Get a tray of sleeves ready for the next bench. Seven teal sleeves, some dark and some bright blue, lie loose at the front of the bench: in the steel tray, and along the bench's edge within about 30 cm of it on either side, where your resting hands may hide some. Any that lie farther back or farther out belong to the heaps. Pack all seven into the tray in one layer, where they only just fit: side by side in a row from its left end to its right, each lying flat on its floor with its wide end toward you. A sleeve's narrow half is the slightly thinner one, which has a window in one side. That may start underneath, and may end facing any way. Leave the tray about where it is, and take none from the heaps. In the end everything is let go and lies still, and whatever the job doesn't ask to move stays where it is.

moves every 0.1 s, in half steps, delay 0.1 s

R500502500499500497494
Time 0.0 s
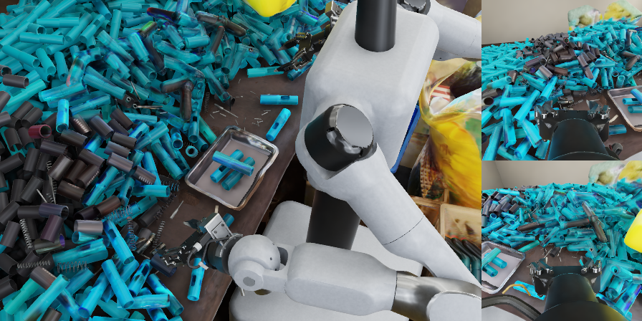C550 R524763560420559515516497599088e661710502 L458764414438557553565499576088e592716350

R500504500496502495494
R496506495493504488482
R495510492491504480485e498490565
R487510480491504477477e501460610
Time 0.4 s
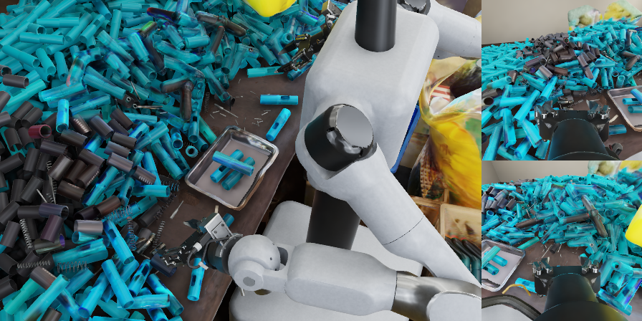C550 R524765559425565514519500598075e660709508 L458764414438557553565499576088e592716350

R488516471490504475484
R486520455490504475484
R487522449491504473491
R483522437488504474495e419448657
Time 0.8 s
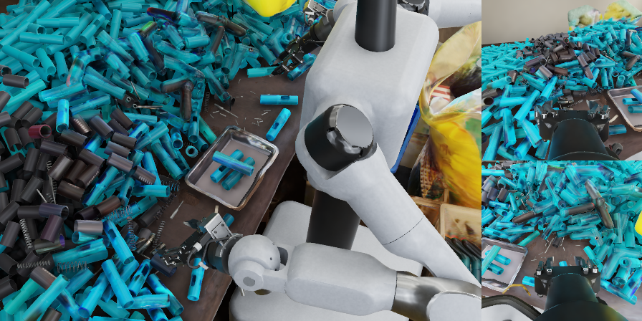C550 R522768556437576513524504597054e658697533 L458764414438557553565499576088e592716350

R478520434490504475500e392468650
R471516427492506476500
R467514422492506476500
R467514415493504474500
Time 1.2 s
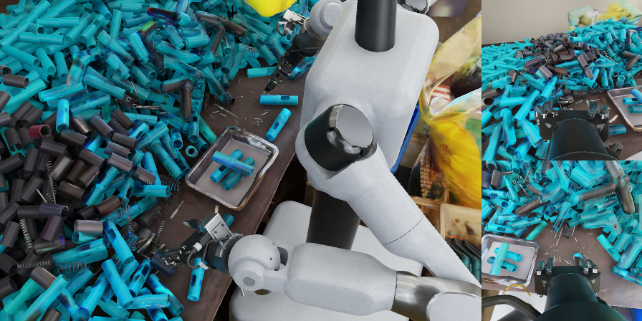C550 R517773540454589508532508594050e628683569 L458764414438557553565499576088e592716350

R470518417498506470500e142314573
R461524394497508467500e156398510
R450526371493506470500e211478469
R444522369492506476500
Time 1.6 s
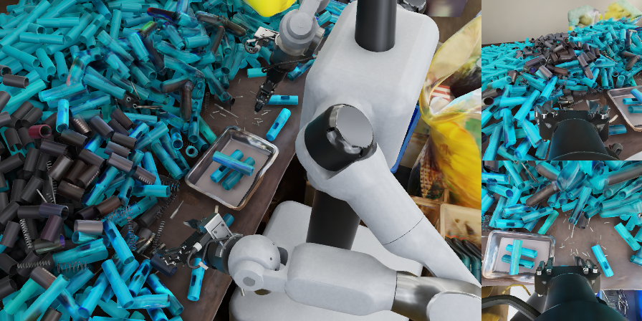C550 R511776521474596506539505592050e568656583 L458764414438557553565499576088e592716350

R441518374493508477500
R437516372495508478500
R436516374496510481500e399662447
R458514406495508485500e443636463
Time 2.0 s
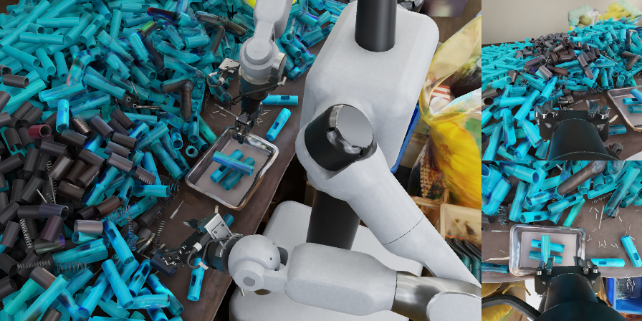C550 R501779498490599504544501590050e533663572 L458764414438557553565499576088e592716350

R474508441494506491500
R488502478
R497502493
hold
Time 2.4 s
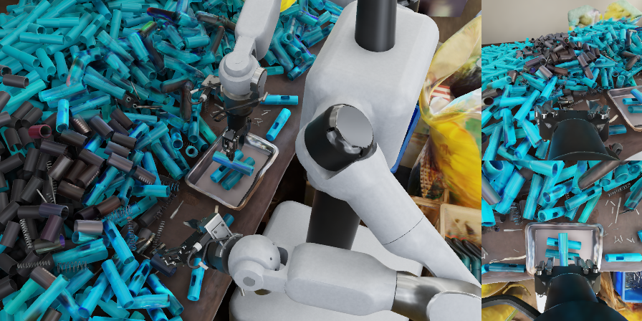C550 R495781485497600501547500588050e525683566 L458764414438557553565499576088e592716350

hold
R491518506499500497500
R484536511497498493500
R480546513497500493500
R482546513
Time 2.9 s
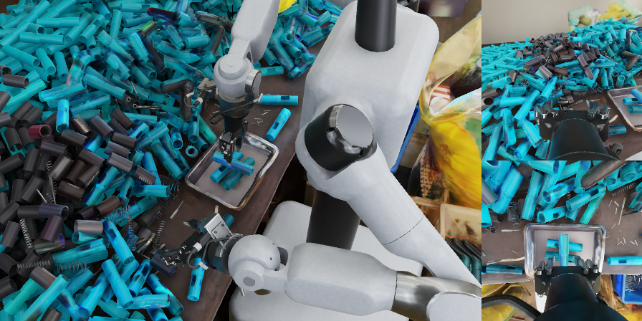C550 R494785486500600500546500589050e525685566 L458764414438557553565499576088e592716350

R487538509
R495532504
R496516502500500500470
R500504500500500500470e493490496
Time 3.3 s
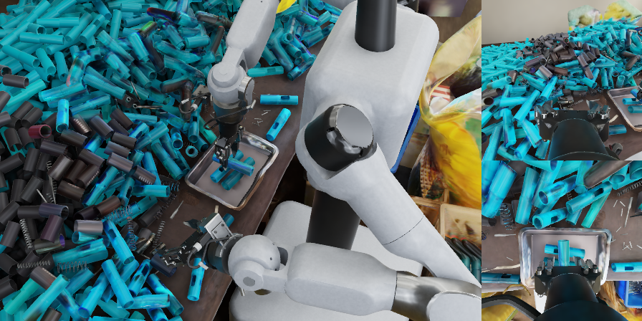C550 R491792487501600499547500588046e525687565 L458764414438557553565499576088e592716350

R498498499500500500478e493488496
R499498502502500501491
R500500500500500500491
R500500500500498500491
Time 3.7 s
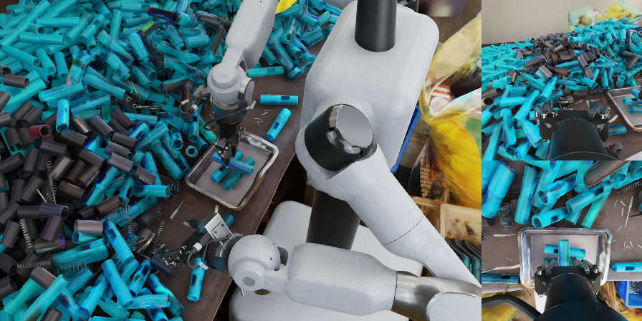C550 R491792487501600499547500588029e524686565 L458764414438557553565499576088e592716350

R501486503500490500490
R502472504500482500490
R506462509500458500490
R509460513499434502490
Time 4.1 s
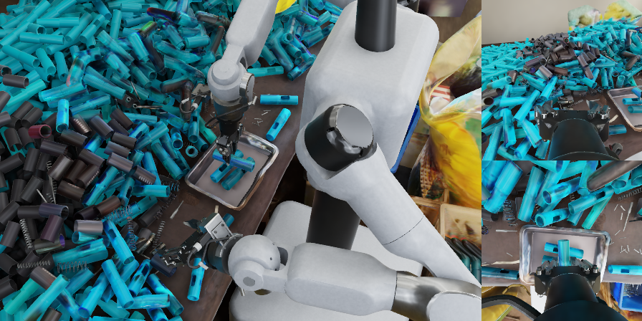C550 R492789488501600499536500593029e525683566 L458764414438557553565499576088e592716350

R511476516501424503490
R515494517502420501490e502452504
R518500516500420500490e500448500
R515498521500420500490
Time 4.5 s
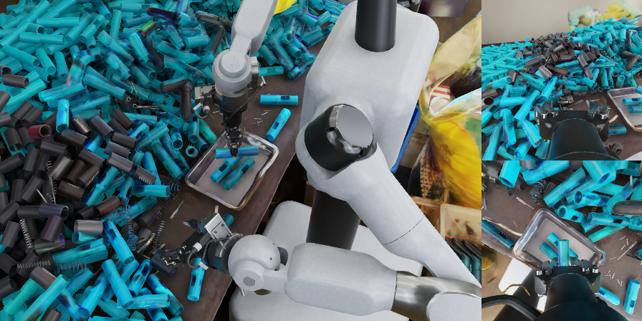C550 R494785490500600499481501598029e525673566 L458764414438557553565499576088e592716350

R518500521501420498490
R516498527504418500490e452320400
R517496537506416502490e472366413
R520498536506418499490
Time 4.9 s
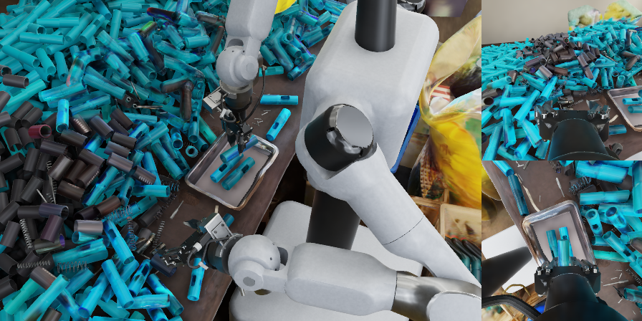C550 R496785493500600498429501570029e519648555 L458764414438557553565499576088e592716350

R520500525503420499490
R519500519501422498490e494446454
R519500519501420498490e491440440
R514498526503420499490
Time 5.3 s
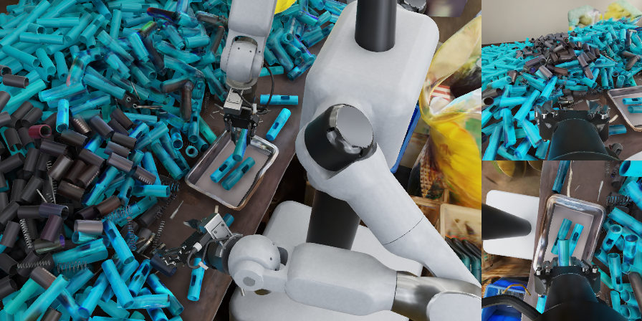C550 R499785497500600499401500517029e518636547 L458764414438557553565499576088e592716350

R520500525501422498490
R518500521503420499490e507486497
R519504522503420499490e507502514
R520508513498422499490
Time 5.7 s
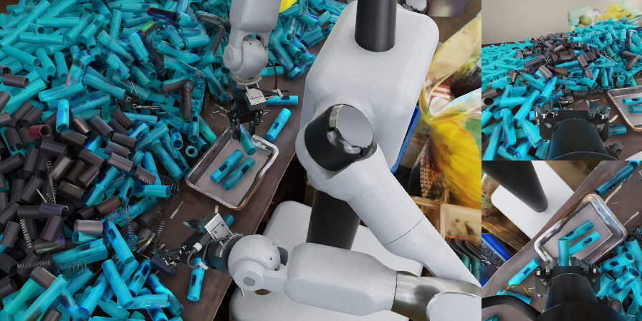C550 R502785501500600501409500458029e518630540 L458764414438557553565499576088e592716350

R521512516499426497490
R516510520501428498490e503508514
R510508514500452500490e511524543
R511508502498478499490
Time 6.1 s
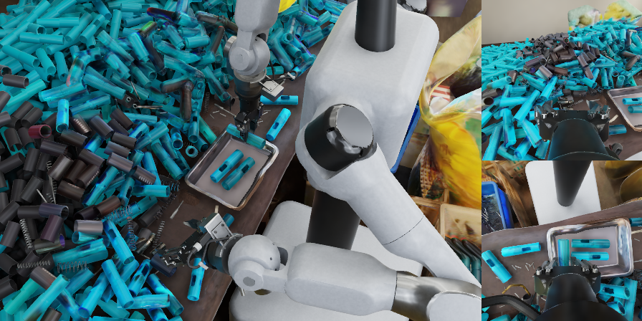C550 R504787505500600501443500418029e518630541 L458764414438557553565499576088e592716350

R508504495498490499490
R504502498e503510514
R503502499e503510514
R502502497
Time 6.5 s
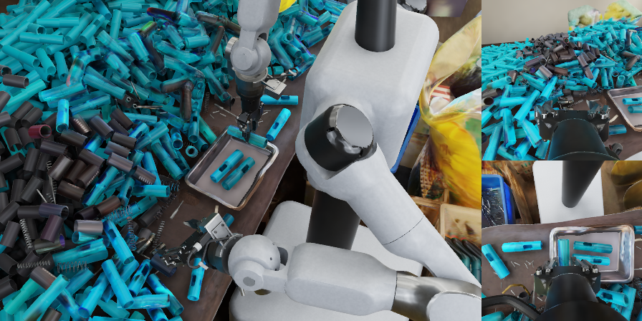C550 R505788505500600500449500414029e519632545 L458764414438557553565499576088e592716350

hold
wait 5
R497512501
R496522502
R498534503e495552534
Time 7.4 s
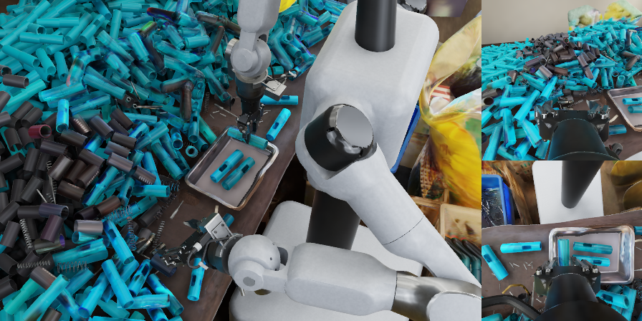C550 R505789504500600500449500414029e519634546 L458764414438557553565499576088e592716350

R498538503e498562544
R501536498
R498528499
R497518501e500534519
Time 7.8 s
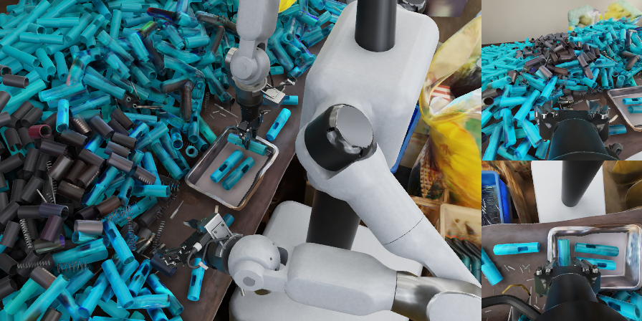C550 R505796505500600500449500414029e518643551 L458764414438557553565499576088e592716350

R497512498e505532525
R490506486
R487502480
R483502475
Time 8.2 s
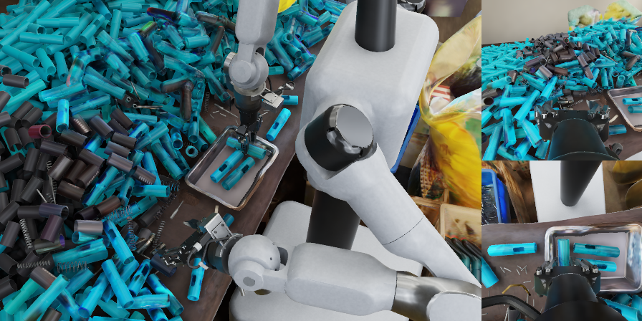C550 R504798503500600500449500414029e517649553 L458764414438557553565499576088e592716350

R481502471e492532505
R481500471e497536512
R482500472
R487500480
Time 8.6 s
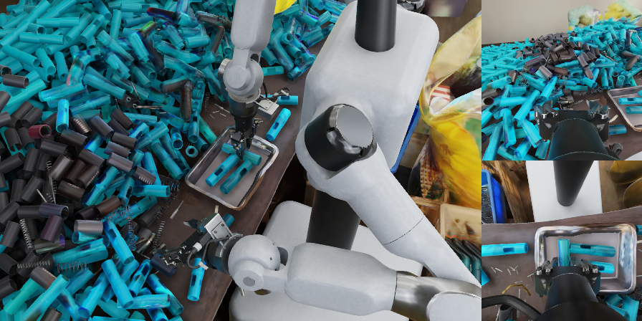C550 R501798497500600500449500414029e516653554 L458764414438557553565499576088e592716350

R491500487
R502500504e512520522
R508500517e520520532
R522502528
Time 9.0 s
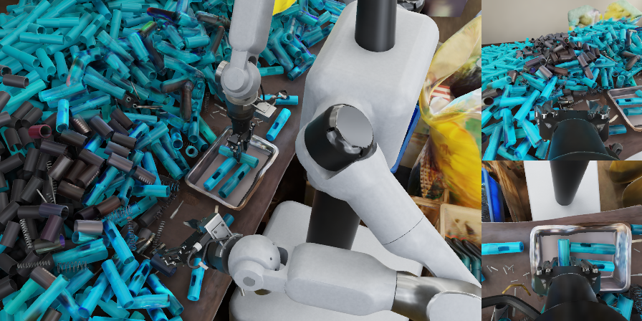C550 R499798496500600500449500414029e516655555 L458764414438557553565499576088e592716350

R527502536
R526500538
R521500535
R515500521
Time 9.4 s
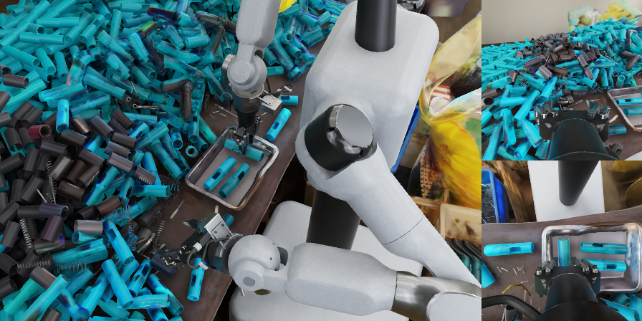C550 R503799503500600500449500414029e521655560 L458764414438557553565499576088e592716350

R510500514
R504498505502500501514
R501498503
Re504504505
